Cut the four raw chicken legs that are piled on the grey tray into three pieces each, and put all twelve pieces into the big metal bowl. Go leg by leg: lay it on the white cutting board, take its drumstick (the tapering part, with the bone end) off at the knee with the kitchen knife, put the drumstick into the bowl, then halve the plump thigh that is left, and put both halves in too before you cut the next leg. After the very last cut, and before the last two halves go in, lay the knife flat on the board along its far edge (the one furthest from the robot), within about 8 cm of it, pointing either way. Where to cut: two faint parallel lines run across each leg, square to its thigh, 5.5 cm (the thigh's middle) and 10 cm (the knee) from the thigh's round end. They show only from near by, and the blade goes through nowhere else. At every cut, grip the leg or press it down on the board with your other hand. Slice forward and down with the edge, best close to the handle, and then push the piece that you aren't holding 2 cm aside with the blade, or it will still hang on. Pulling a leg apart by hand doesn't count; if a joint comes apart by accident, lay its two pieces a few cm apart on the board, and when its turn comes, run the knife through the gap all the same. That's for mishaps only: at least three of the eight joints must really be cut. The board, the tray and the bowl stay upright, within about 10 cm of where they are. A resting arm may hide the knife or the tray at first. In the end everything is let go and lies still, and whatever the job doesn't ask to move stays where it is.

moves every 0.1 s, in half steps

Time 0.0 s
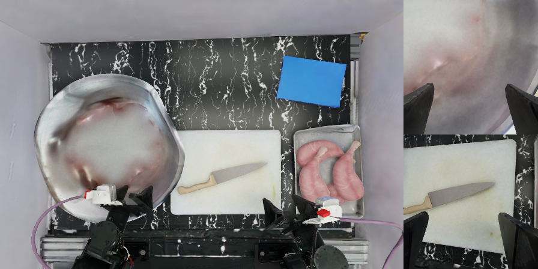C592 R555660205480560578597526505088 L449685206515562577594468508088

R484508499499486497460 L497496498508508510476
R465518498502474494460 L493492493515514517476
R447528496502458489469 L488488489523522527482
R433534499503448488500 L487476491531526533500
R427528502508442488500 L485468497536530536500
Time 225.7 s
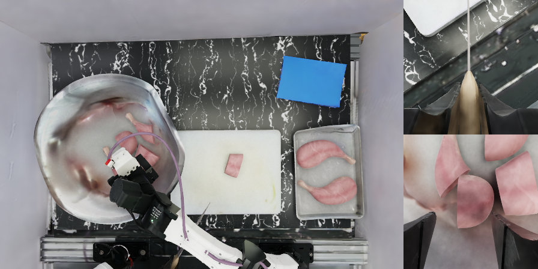C592 R443691213444576534574529560069 L479690145542564565584501445020

R603414489487538480506
R620468493485538476506
R628510496483536475505
R602532502485528476500
R599534513487528480500
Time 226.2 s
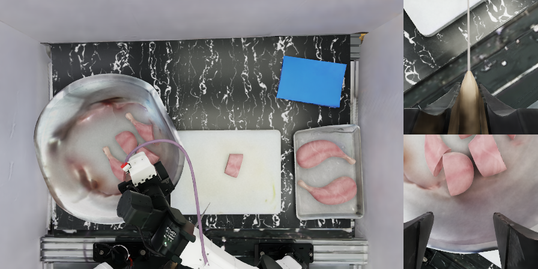C592 R458679212455581539585526545075 L479690145542564565584501445020

R598528515488528482500
R613526510487530480500
R589514511493524486500
R590510512494524487500
R595518508491526484500
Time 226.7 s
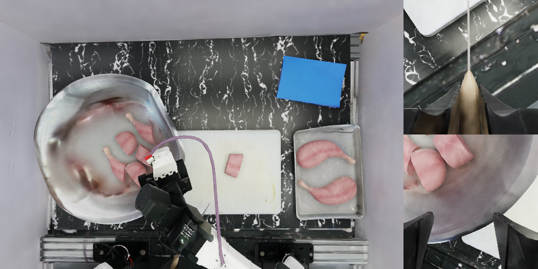C592 R472678214465584541592523533075 L479690145542564565584501445020

R608528507488528482500
R588526508489524483500
R594532507489526483500
R598536505489526483500
R612544502487530480500
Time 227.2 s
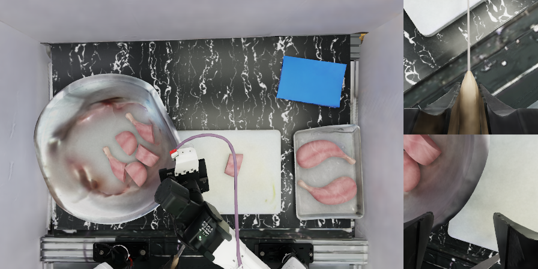C592 R487679216474588541596519519075 L479690145542564565584501445020

R590536505489524483500
R591536507489526483500
R595544501489524483500
R611554499487528480500
R591546500489524483500
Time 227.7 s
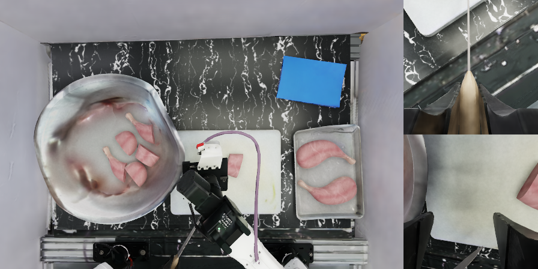C592 R502683218485590540599515505075 L479690145542564565584501445020

R588544505491524484500
R588548501489524483500
R604556499488528482500
R585548501489524483500
R578548501491522484500
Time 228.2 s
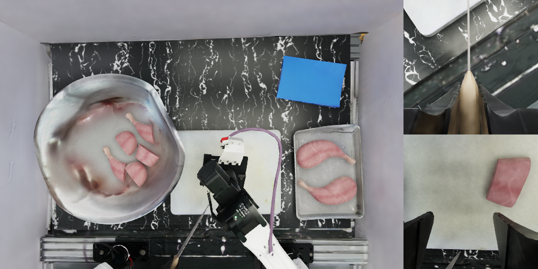C592 R515687220495592538599509491075 L479690145542564565584501445020

R568546499493520486500
R569552493490520486500
R567548496492520487500
R559542498493518488500
R545534497495512489500
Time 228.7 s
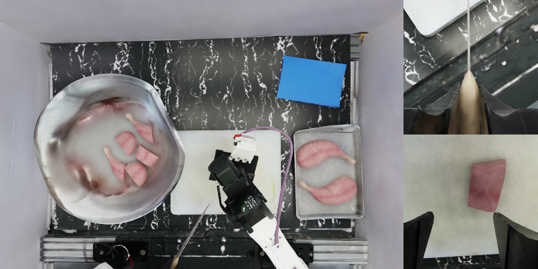C592 R523692220501593536598506482075 L479690145542564565584501445020

R540534493495510489500
R538534494495510489500
R539536492495510489500
R540536493492512490500
R542536492492512490500
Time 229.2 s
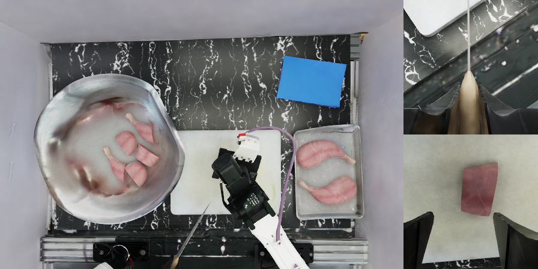C592 R526694221503593535598505479075 L479690145542564565584501445020

R539536492492510490500
R534534489492508490500
R530532487492506490500
R528530487494506491500
R528530487494506491500
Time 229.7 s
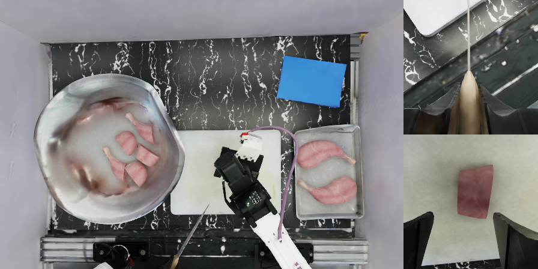C592 R527695221504594535597505478075 L479690145542564565584501445020

R528528487494506491500
R527524489494506491500
R524520489494506491500
R514514493497504493500
R509510494496502495500
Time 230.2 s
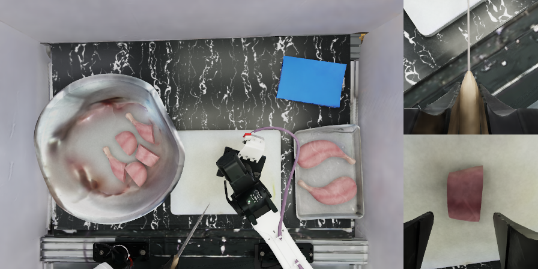C592 R530697220508594534597501475075 L479690145542564565584501445020

R504508493
R501504496
R501504496
R501504496
R499504497
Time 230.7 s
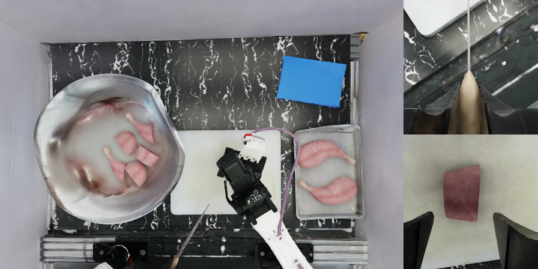C592 R530698220508594533597500475075 L479690145542564565584501445020

hold
hold
hold
R496502502
R496502502
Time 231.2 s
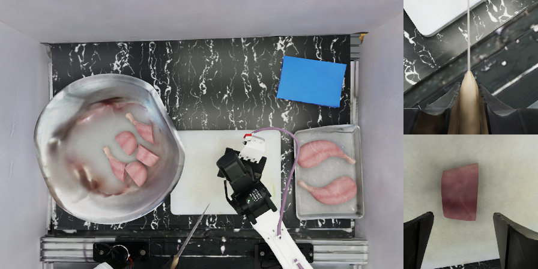C592 R531698219509594532597499475075 L479690145542564565584501445020

R496500502
R496498502
R496496502
R496496502
R495514504
R494532506502502501500
R494548506
R494560506
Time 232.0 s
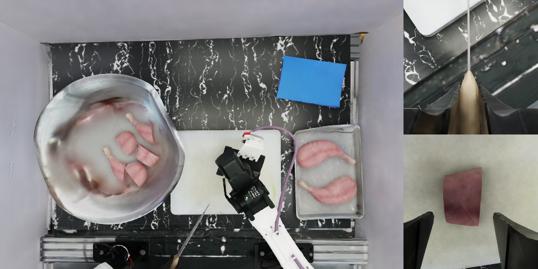C592 R530701220509594532597500474075 L479690145542564565584501445020

R497560501500504500500
R497554501
R497542501
R498534499
R501526498
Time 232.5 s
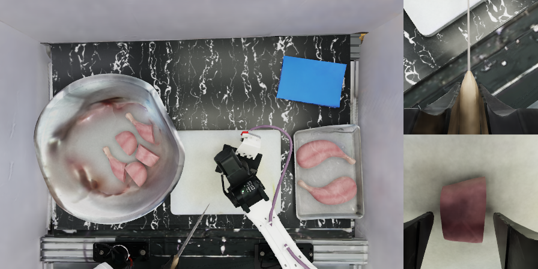C592 R529708221509594532596500473075 L479690145542564565584501445020

R502522497
R503520495501502498460
R504518493501502498460
R506518492499502497460
R506518492498502499460
